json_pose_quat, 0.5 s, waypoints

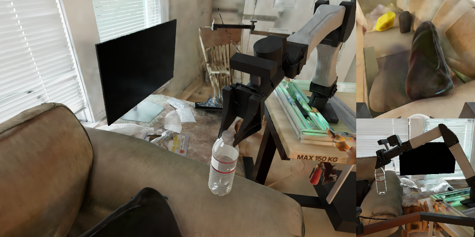R 318 522 331, 43 81 -40, 88 -47 -1, 38. Camera 305 924 638, 27 -79 -55, -95 -32 0
{"arm": {"position": [0.318, 0.522, 0.331], "rotation": [0.282, -0.720, -0.429, -0.467], "gripper": 0.038}}

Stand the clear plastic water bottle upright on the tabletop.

{"arm": {"position": [0.318, 0.522, 0.342], "rotation": [0.279, -0.722, -0.421, -0.472], "gripper": 0.000}}
